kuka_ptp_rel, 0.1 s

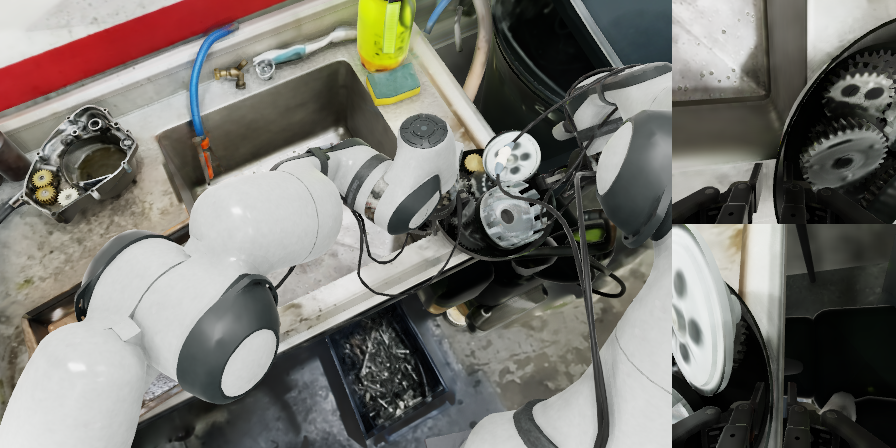R joints -27 36 -6 -117 52 146 -91, 517 -557 32, 27 30 -92, 26 -94 -23, 22. L joints -35 59 -21 -79 9 143 -65, 458 -322 32, -5 -23 -97, 23 -95 21, 21. Camera 82 -41 1015, 39 -7 -92, -18 -98 0

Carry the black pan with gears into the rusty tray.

R: GRIP(20.3)
L: PTP_REL {A1 -0.11, A2 0.21, A3 0.06, A4 0.41, A5 0.01, A6 -0.32, A7 0.03}
L: GRIP(18.3)
